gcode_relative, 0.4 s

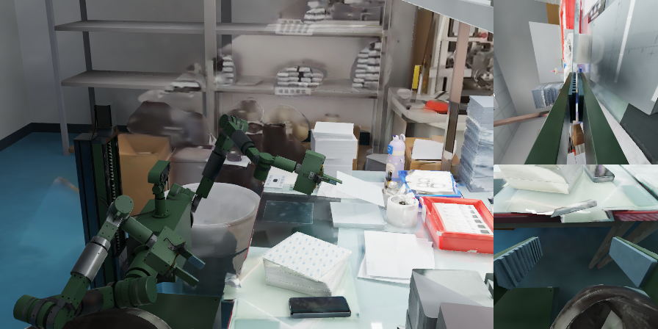R 303 -430 38, 80 0 -60, -1 -100 -1, 86. L 726 117 120, 96 -5 -28, -29 -1 -96, 3. Base. Camera 612 -1778 873, -11 93 -34, 99 12 0

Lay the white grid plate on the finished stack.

T2 G91 G1 X-3.5 Y-49.7 Z-35.1 A1.8 B1.0 C3.8 S0.0
